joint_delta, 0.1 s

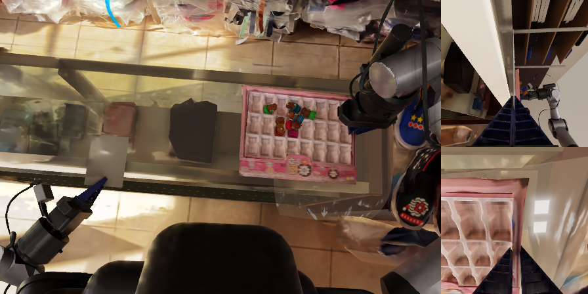R joints -72 -74 62 -84 -95 90 -59, 374 -339 22, -9 1 -100, -4 -100 -1, 12. L joints 37 37 6 -98 155 61 129, 239 266 5, 79 -62 0, 0 0 100, 2. Camera 155 -24 875, 20 1 -98, 3 -100 0

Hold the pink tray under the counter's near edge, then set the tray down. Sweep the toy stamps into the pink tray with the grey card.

R492497517501496490499488 L497498497505498503502498
